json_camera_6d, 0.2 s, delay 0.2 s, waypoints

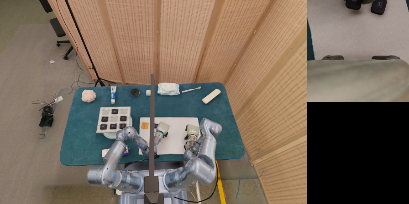R 241 239 1270, -45 39 80, 22 -83 52, 55, tips -21 88 126, -35 132 145, -32 80 87, -47 77 77, -62 78 66. L 86 240 1319, 17 58 80, 46 -76 45, 40, tips 0 89 122, 17 126 143, 24 77 98, 36 78 78, 52 78 69. Camera 1287, -1 -53 -85
{"right": {"position": [0.241, 0.239, 1.270], "rotation": [-0.865, -0.411, -0.288, 0.219, -0.825, 0.521], "gripper": 0.055, "thumb": [-0.021, 0.088, 0.126], "index": [-0.035, 0.132, 0.145], "middle": [-0.032, 0.080, 0.087], "ring": [-0.047, 0.077, 0.077], "little": [-0.062, 0.078, 0.066]}, "left": {"position": [0.086, 0.240, 1.319], "rotation": [-0.872, -0.293, 0.393, 0.461, -0.763, 0.454], "gripper": 0.040, "thumb": [0.000, 0.089, 0.122], "index": [0.017, 0.126, 0.143], "middle": [0.024, 0.077, 0.098], "ring": [0.036, 0.078, 0.078], "little": [0.052, 0.078, 0.069]}}

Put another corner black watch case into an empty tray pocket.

{"right": {"position": [0.241, 0.239, 1.270], "rotation": [-0.863, -0.420, -0.283, 0.231, -0.824, 0.517], "gripper": 0.061, "thumb": [-0.021, 0.090, 0.125], "index": [-0.035, 0.132, 0.145], "middle": [-0.032, 0.080, 0.087], "ring": [-0.047, 0.077, 0.077], "little": [-0.062, 0.078, 0.066]}, "left": {"position": [0.045, 0.216, 1.300], "rotation": [-0.872, -0.290, 0.395, 0.460, -0.763, 0.455], "gripper": 0.021, "thumb": [0.000, 0.089, 0.122], "index": [0.017, 0.126, 0.143], "middle": [0.024, 0.077, 0.098], "ring": [0.036, 0.078, 0.078], "little": [0.052, 0.078, 0.069]}}
